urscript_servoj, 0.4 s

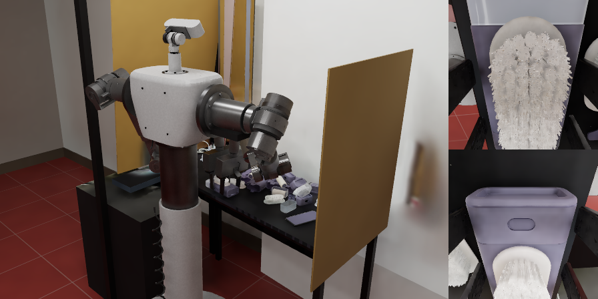R joints 144 -113 -128 -55 24 103 147, 391 77 31, 2 12 -99, -99 15 0, 91. L joints -107 -102 143 -102 -9 120 -139, 399 144 32, 0 -2 -100, 99 -15 0, 88. Camera -1029 -1089 894, 72 61 -34, 65 -76 0
servoj([2.5147, -1.9773, -2.2333, -0.9535, 0.4123, 1.7999, 2.5607]) # right
rq_move(9) # right
servoj([-1.8728, -1.7790, 2.4903, -1.7776, -0.1494, 2.0996, -2.4269]) # left
rq_move(15) # left

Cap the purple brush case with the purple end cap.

servoj([2.5262, -1.9854, -2.2312, -0.9425, 0.4120, 1.8117, 2.5655]) # right
rq_move(11) # right
servoj([-1.8818, -1.7836, 2.4947, -1.7805, -0.1470, 2.1174, -2.4363]) # left
rq_move(20) # left
